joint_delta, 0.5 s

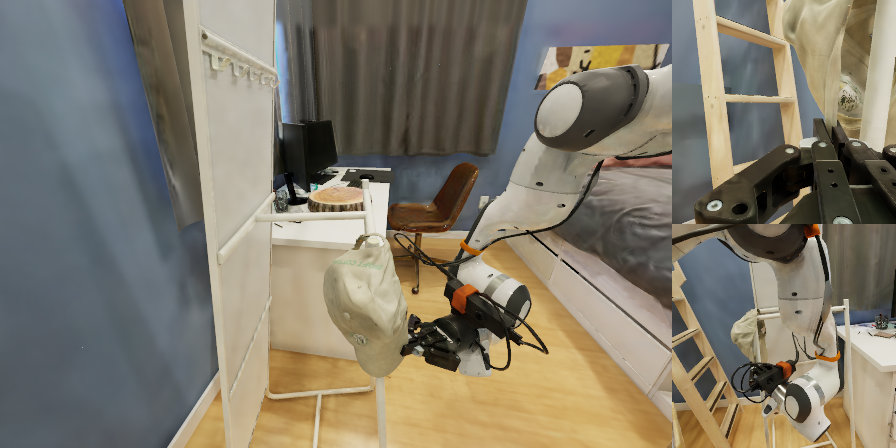R joints -24 59 6 -119 65 77 -1, 370 163 78, -7 96 26, 100 5 8, 5. Camera 101 420 481, 84 -38 -39, -43 -90 -3

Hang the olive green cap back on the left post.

R504514486527486517511495
